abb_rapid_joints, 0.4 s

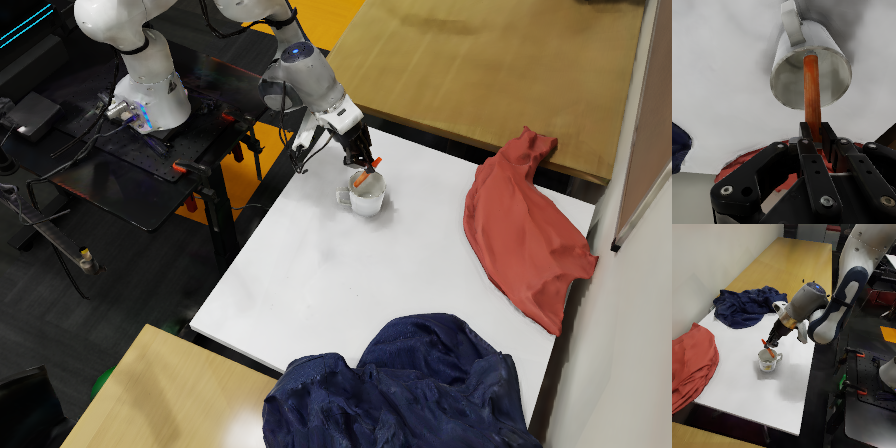R joints -13 25 14 -141 -8 194 -8, 586 50 161, 47 12 -87, -24 97 0, 16. Camera 959 -814 1219, -28 52 -81, 88 48 0
MoveAbsJ [-12.6,25.1,14.0,-141.0,-7.9,193.9,-8.2], vmax, fine, tool0;
g_MoveTo 15.6;

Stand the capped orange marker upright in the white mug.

MoveAbsJ [-8.8,32.7,10.6,-137.7,-7.5,199.2,-9.6], vmax, fine, tool0;
g_MoveTo 0.0;
